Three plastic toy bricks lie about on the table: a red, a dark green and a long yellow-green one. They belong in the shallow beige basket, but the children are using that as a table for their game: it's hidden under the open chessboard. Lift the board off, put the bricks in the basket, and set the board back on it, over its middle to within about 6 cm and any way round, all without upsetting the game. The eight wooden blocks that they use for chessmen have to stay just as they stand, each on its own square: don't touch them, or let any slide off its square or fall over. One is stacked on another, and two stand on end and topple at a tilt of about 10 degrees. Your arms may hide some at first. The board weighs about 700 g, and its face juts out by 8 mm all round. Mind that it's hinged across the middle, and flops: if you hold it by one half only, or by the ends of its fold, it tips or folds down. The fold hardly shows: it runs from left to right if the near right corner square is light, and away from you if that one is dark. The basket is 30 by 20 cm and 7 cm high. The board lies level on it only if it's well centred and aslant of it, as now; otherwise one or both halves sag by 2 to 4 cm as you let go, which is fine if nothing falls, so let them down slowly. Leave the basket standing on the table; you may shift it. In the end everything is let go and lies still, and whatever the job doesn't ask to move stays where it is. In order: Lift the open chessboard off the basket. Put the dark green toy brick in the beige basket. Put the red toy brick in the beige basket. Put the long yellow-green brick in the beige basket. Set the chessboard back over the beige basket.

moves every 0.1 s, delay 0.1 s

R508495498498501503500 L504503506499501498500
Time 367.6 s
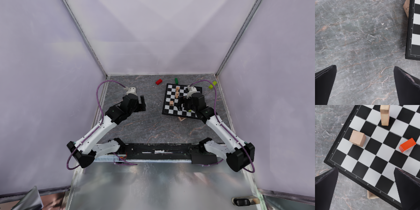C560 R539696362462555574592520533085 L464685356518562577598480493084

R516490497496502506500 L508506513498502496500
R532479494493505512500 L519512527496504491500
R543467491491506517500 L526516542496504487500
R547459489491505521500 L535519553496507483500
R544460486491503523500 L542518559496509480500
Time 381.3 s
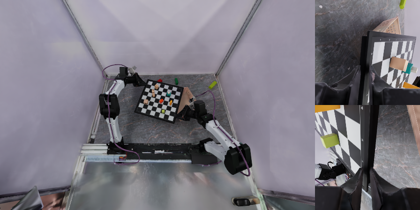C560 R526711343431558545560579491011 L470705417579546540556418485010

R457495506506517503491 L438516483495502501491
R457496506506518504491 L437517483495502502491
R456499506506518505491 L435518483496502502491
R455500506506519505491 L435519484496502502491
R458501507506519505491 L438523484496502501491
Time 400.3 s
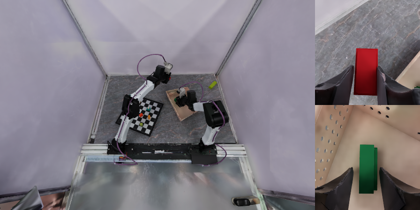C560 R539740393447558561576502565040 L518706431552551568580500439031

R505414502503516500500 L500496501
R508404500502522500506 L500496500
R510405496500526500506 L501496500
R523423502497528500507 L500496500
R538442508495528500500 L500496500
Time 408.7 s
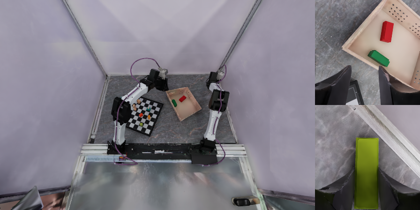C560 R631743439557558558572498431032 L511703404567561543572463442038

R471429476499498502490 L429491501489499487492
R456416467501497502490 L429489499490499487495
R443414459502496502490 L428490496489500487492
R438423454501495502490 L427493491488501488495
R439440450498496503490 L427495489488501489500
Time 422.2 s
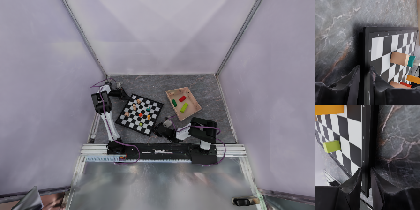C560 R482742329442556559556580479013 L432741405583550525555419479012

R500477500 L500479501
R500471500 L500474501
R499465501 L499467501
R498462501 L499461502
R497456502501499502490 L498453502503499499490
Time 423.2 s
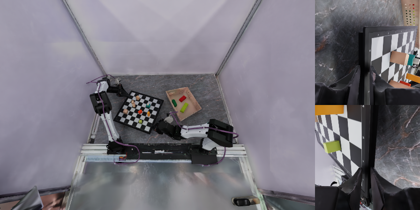C560 R484726329442557558557580479013 L432727404583550523554418483012

R519461512502496502490 L513454508504495499490
R524465513502496501490 L519458510504496499490
R530470516502495501490 L524461513504495499490
R534474517502495501490 L529465514504495499490
R537479517501494501490 L531470513503494500490
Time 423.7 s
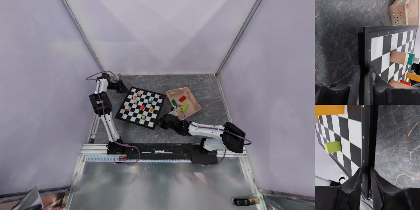C560 R492714335439556556556580481013 L436715407582550527555418485012

R538484515501494502490 L533475512503494500490
R537488514501494502490 L534478512503494500490
R536490513502495502490 L534479512504495500490
R535490512502495502490 L534478513504496499490
R534490511503495503490 L534478513505496499490
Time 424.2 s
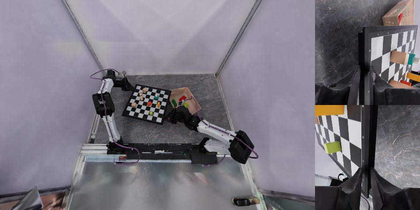C560 R507711341437557552557580482013 L448713411581551530556418489012

R533491511503496503490 L535477512505496499490
R533491509503496503490 L534478512506496499490
R531491508503496503490 L535476513506497499490
R531491508504496503490 L537475514507498499490
R531491507504496503490 L538475514507499498490
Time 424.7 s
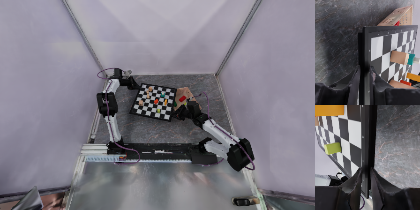C560 R522710347436558551557580481013 L459713414579553531557418493012

R530492507504496503490 L540475515508499498490
R531491506504496502490 L541476516508499498490
R531491506504496502490 L542476517508500497490
R531491506504496502490 L544478517508500497490
R531491506504496502490 L545481517508501496490
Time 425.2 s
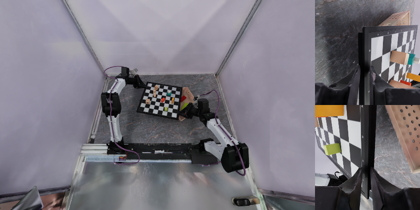C560 R534710350435557551556581481012 L471712416577555533559420493012

R531492505503496502490 L545486516507500496490
R532493504502496501490 L545488515506500496490
R531492502502496501490 L544488513506500495490
R530491502503496501490 L544486513507500495490
R528491501503496502490 L542485512507501495490
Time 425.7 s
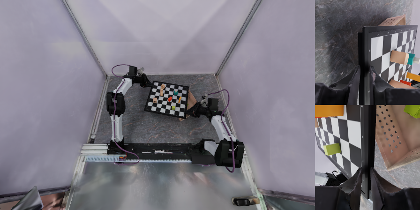C560 R548711352435556551555581482012 L484712419577555533560420493012

R527491500503496502490 L541485512508501495490
R526491499503496502490 L540485511508501495490
R525491498503496502490 L539486509508500495490
R523492497503496503490 L539485509508500495490
R522492497503496503490 L538484509508500495490
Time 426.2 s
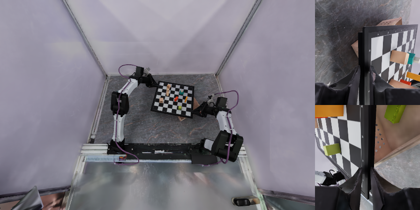C560 R561712353435557551556581482012 L497713419577555532560420494012

R522492496503496503490 L539485510509501495490
R521492496503496503490 L539485509509501495490
R521495495503496504490 L539487509509501495490
R520497495503496504490 L539489509509500495490
R518501495504496504490 L536493509510500495490
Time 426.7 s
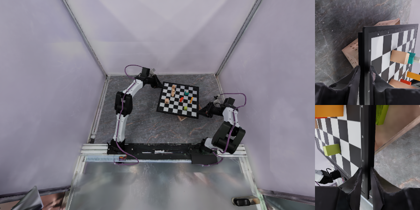C560 R572714352436557551557580481012 L508716418576556532561421495012

R515503496504496504490 L533495510510500495490
R508505497504496504490 L528496511511500494490
R504506498504496504490 L523498512511500494490
R499505499505497504490 L518497513511500494490
R496505498505497504490 L516498513511500494490
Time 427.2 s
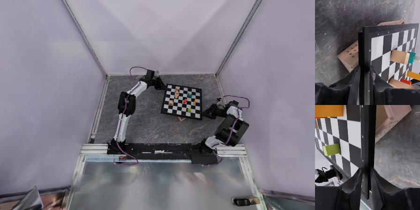C560 R579719352435557550557580482013 L514721417576557531561421495012

R494505497504497505490 L513498512510500494490
R492506495502498506490 L512500510509500494490
R491506494501498506490 L511502509508500495490
R490506492500498507490 L510503508508500495490
R489506491499499507490 L510505507507500496490
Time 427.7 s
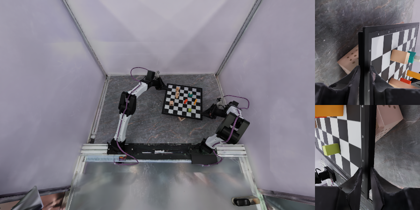C560 R581723354436557552559579487013 L516723419577554533560420492012

R488506490498499508490 L510506506506500496490
R488503490497499508490 L509505506505500496490
R488502489497499508490 L509505505505500497490
R487502489496499508490 L509504505505500497490
R487502489496499508490 L508504504505500497490
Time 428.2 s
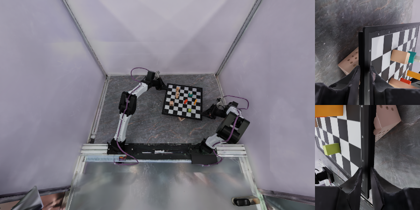C560 R581724354436556553560579488012 L516723419578553534559420491012

R487502489496499508490 L508504504504500497490
R487502489496499508490 L508504504504500497490
R488502489496499507490 L508503504504500497490
R489502490496499506490 L507503503503500498490
R491502491496499505490 L506503502
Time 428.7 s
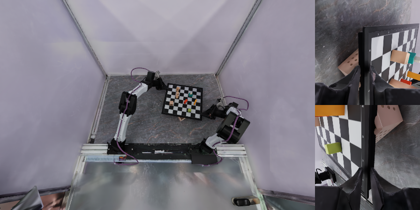C560 R581724354435553554557581489012 L517724420579551535557419488012

R493502492496499503490 L505503501
R494502493496499502490 L504503500
R496502495497499501490 L503503499
R497502496 L502503498
R498502497 L502503497
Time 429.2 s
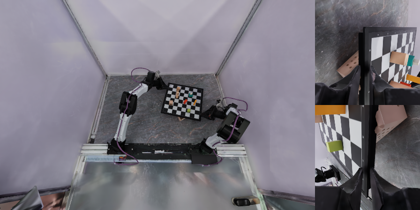C560 R579724352432551553553584487011 L518724421580548536556418486011

R499502498 L501503497
R499501498 L501503497
R500501499 L501503497
R500501499 L501503497
L500503497
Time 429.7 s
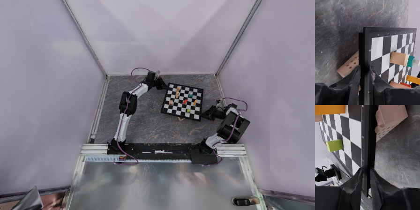C560 R579724352432551552553584487011 L518724421580548536556418486011

L500502497
L500503497
L500502497
R500501500500500499540 L500502499499500501540
R500501500500500499540 L500502500499500501540
R505499500501500499540 L495500501499500501540
R515493505505502499516 L483493512502498499515
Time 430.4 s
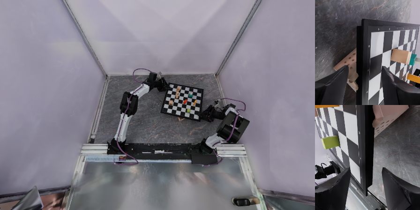C560 R576726349431554547554583484049 L521726418579551533557419488049

R522485506506502499527 L468485520503497498527
R528479506507503499521 L461478523504497497522
R527466507508503498512 L453469526505498497513
R521459504508503498500 L444459530506497497500
R514460503507502499500 L448454530508498497500
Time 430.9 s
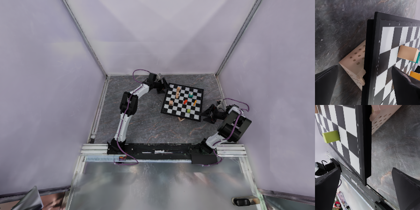C560 R581723347431555546554582482078 L517728417578555530559420493078

R511463503507502499500 L456451527510498496500
R510471506508503499500 L469454521511500496500
R510479507508504498500 L477458516511500496500
R511484509508504498500 L480458517511500495500
R512485511509504497500 L481457519512499495500
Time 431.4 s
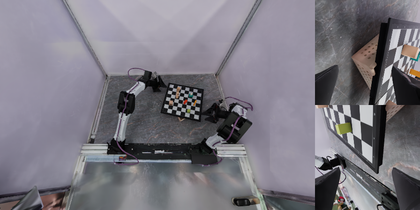C560 R581717345429555544553583482078 L510726420577557529560420496078

R512486512509504497500 L481457519512499495500
R513486512509504497500 L481457520513499495500
R511487512508504497500 L482459519512498495500
R507490510507503498500 L486466515510499496500
R503494507505502500500 L495478510508500497500
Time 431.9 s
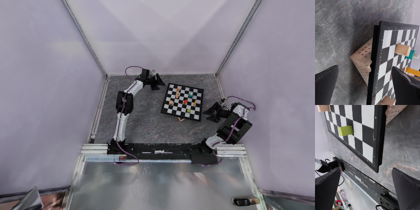C560 R583714346432555548555582484078 L505719423578553533558419492078

R501497505503501502500 L503494503504501499500
R501499504 L506508498
R500500503 L505513496497500501500
L503513497497500501500
R500502500 L502513497497500501500
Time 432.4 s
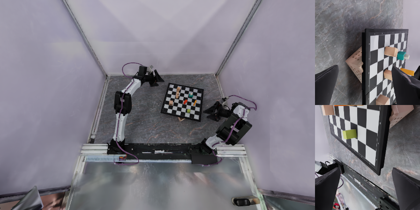C560 R584712348432553551555583487078 L504712426580548537556418485078

R500502500 L502513497497500501500
R500502499 L502513497497500501500
L501512498497500501500
L500511499497499501500
L499510500
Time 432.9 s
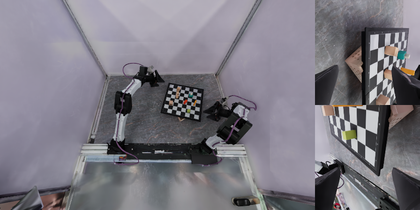C560 R584713348432552551554583487078 L504713425580548536556418485078

L499510500
L499508501
L499506501
L499503502
hold
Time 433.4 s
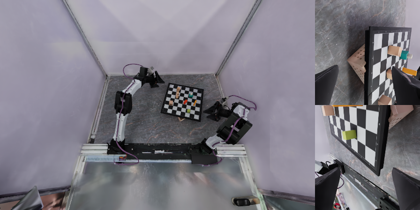C560 R584713348432552551554583487078 L504715425579549536556418487078

hold
L499498501
L499498501
hold
hold
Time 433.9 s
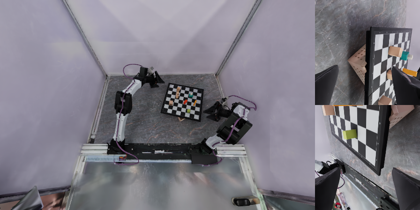C560 R584713348432552551554583487078 L504716425579550536557418488078

hold
hold
hold
hold
hold
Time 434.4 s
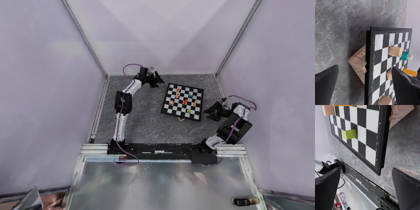C560 R584713348432552551554583487078 L504716425579550536557418488078

hold
hold
hold
hold
hold
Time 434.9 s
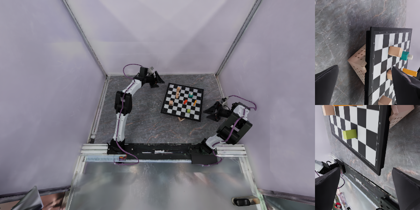C560 R584713348432552551554583487078 L504716425579550536557418488078

done
